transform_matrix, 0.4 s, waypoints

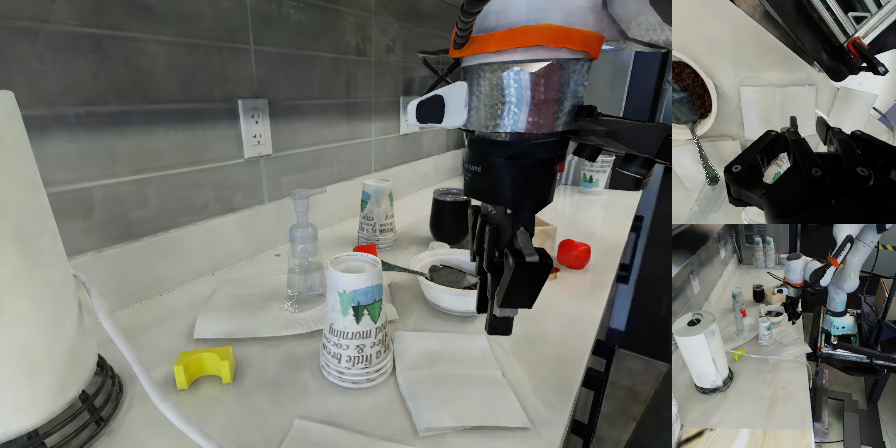R 236 233 113, 2 -2 -100, -71 70 -3, 32. Camera 88 537 308, 74 -59 -31, -63 -78 -4
matrix: -0.704 -0.710 0.024 0.236 -0.710 0.704 -0.021 0.233 -0.002 -0.032 -0.999 0.113; gripper: 0.032

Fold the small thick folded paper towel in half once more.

matrix: -0.659 -0.752 0.000 0.234 -0.752 0.659 -0.006 0.255 0.005 -0.004 -1.000 0.094
